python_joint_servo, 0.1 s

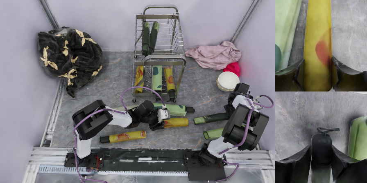R joints -32 89 48 -31 24 48, 230 -499 35, 5 -49 -87, -99 -12 1, 34. L joints -57 110 49 26 24 16, 193 -108 20, 6 -85 -53, -100 -7 1, 41. Camera -158 12 962, 51 2 -86, 0 -100 -2
right.servo_j([-0.558, 1.556, 0.838, -0.533, 0.411, 0.835])
right.gripper.move(0.034)
left.servo_j([-0.997, 1.927, 0.857, 0.452, 0.419, 0.282])
left.gripper.move(0.041)

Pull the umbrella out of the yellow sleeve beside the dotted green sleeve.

right.servo_j([-0.558, 1.552, 0.832, -0.540, 0.407, 0.837])
right.gripper.move(0.000)
left.servo_j([-0.997, 1.930, 0.860, 0.458, 0.429, 0.283])
left.gripper.move(0.000)
